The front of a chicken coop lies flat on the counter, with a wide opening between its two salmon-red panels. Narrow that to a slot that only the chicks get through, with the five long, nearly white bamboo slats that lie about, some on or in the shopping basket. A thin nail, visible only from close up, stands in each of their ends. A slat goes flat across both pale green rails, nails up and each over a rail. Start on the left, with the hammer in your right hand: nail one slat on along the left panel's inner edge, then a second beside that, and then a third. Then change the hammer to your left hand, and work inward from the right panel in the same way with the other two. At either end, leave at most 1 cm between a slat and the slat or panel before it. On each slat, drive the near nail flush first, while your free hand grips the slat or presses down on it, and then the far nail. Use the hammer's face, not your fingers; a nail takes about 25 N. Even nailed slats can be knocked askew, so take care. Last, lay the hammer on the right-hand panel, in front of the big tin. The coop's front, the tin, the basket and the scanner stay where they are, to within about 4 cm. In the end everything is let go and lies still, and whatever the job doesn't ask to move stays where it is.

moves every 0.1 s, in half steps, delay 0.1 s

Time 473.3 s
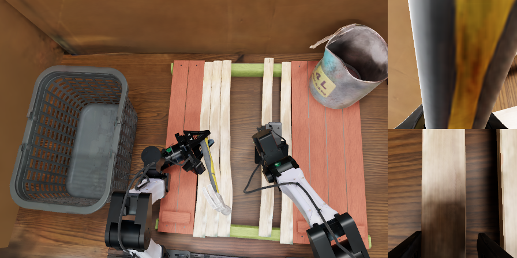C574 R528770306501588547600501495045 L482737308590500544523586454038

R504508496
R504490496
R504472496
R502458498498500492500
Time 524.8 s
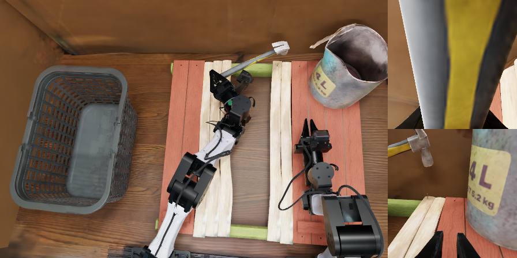C574 R557745322498503600600500502012 L483746367454503589520598506038

L496508504467502558490
L496508504509500481490
L494512504540496424490
L494508504561496386490
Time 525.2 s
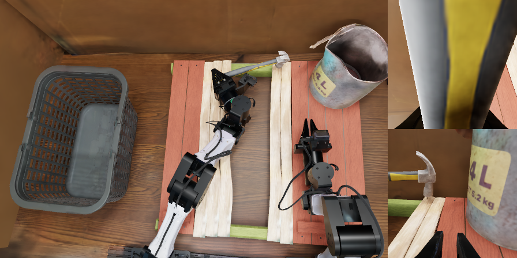C574 R557745322498503600600500502012 L483746367454504589508600499038

L494504504529498448490
L496504504489500523490
L494508504451502589490
L496510504429504626490
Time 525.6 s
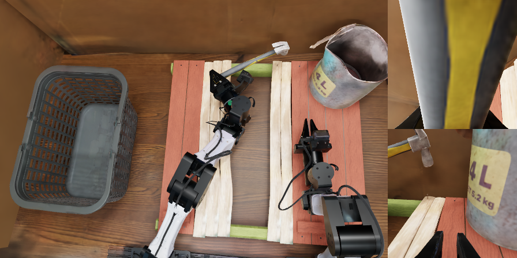C574 R557745322498503600600500502012 L483746367454503589520598507038

L496510504467502558490
L496508504509498481490
L494512502540496424490
L494508504561494386490
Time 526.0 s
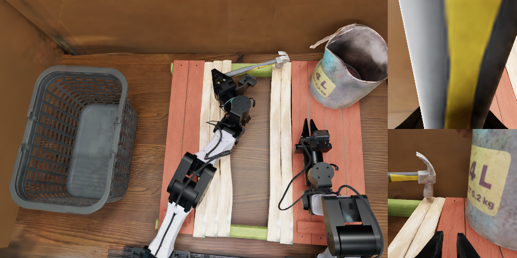C574 R557745322498503600600500502012 L483747367454505589508600499038

L496502504529498448490
L494502504489500523490
L496506504451502589490
L496508504431504626490
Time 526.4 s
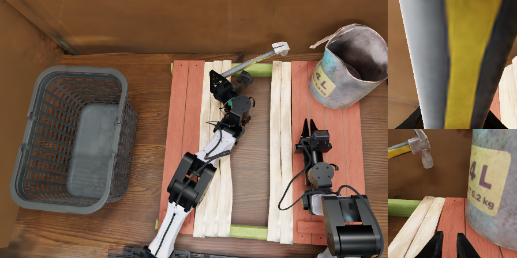C574 R557745322498503600600500502012 L483746367454504589520598506038

L496508504469502558490
L496508504511498481490
L494514504540496424490
L494512504559496386490
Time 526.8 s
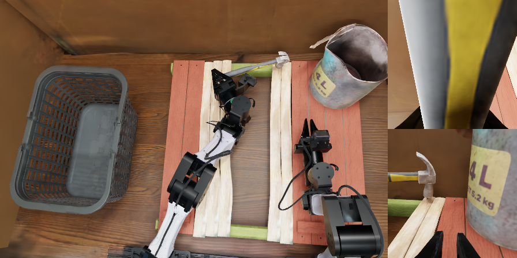C574 R557745322498503600600500502012 L483747367454504589508600500038

L496506504529498448490
L496506504487500523490
L496508504451502589490
L496508504431504626490
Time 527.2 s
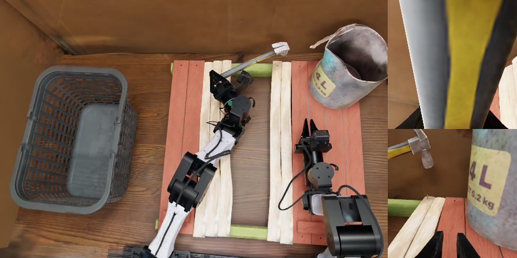C574 R557745322498503600600500502012 L483746367454503589520598507038

L496510504467502560490
L496510504509500481490
L494516502540496424490
L494512502559496386490
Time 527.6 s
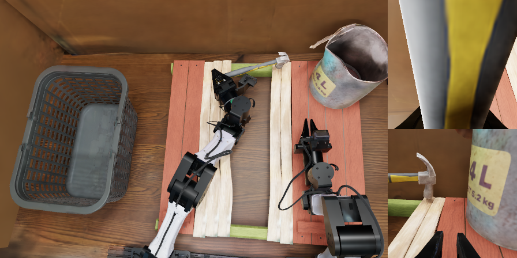C574 R557745322498503600600500502012 L483747367454504589508600500038

L494506504529498448490
L494506504487500523490
L494508504451502589490
L496510504429504626490
